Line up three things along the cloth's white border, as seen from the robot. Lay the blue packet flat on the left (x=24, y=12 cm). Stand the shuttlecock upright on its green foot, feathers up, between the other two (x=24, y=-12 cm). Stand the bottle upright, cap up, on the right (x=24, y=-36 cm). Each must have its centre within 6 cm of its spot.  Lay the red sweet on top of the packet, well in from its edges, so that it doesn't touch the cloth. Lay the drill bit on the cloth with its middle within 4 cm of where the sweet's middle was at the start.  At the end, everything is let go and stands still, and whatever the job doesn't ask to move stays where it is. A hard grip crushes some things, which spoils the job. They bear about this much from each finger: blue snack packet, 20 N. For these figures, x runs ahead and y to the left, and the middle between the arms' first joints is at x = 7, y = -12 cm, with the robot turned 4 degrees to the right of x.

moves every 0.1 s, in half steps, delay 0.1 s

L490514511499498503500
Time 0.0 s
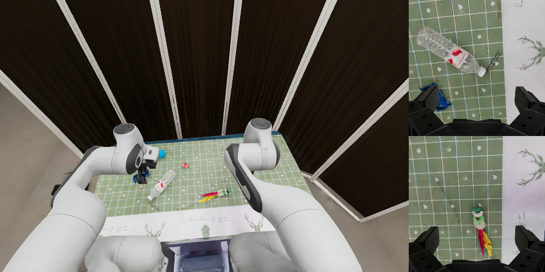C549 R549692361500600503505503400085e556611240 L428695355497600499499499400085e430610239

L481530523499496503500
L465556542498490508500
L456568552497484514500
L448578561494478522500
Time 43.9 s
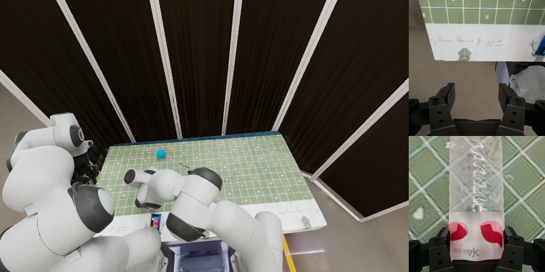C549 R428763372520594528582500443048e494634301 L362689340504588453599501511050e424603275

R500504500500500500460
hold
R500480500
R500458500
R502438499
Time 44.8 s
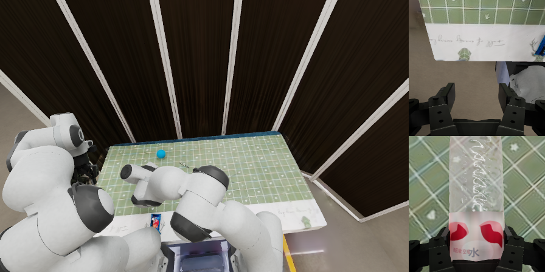C549 R428752372520594528582500443048e498629300 L362689340504588453599501511050e424603275

hold
R498494501
R500496500
hold
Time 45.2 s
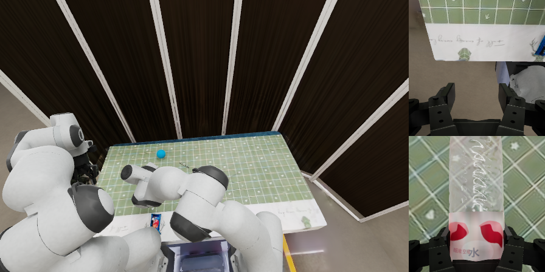C549 R428753372520594528582500443048e498629300 L362689340504588453599501511050e424603275

hold
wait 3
R513482495498500501490
R526462489495500503490
R547432481487500510490
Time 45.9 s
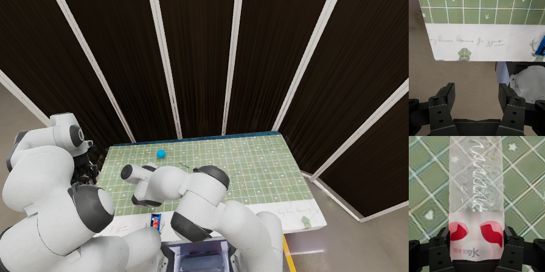C549 R429751371520594528582500443048e501627299 L362689340504588453599501511050e424603275

R558418477482500513490
R579418469474500518490
R591424462470500520490
R606444455463498524490
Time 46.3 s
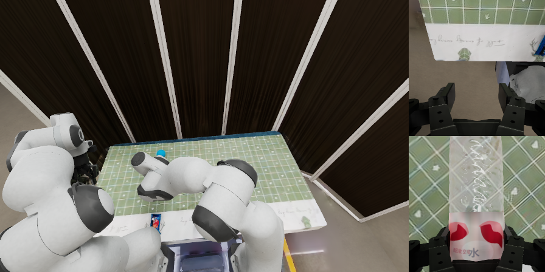C549 R442734366510598514581500442048e519614297 L362689340504588453599501511050e424603275

R612456454463498527490
R614480448459498529490
R615490450459500529490
R615496450456500531490
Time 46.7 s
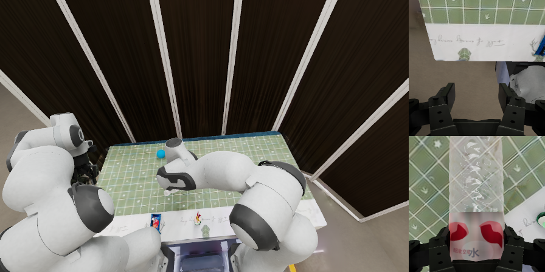C549 R466727356492599487582499442048e541605290 L362689340504588453599501511050e424603275

R615496455457500533490
R615496455457500533490
R615498455458498532490
R613496456458498532490
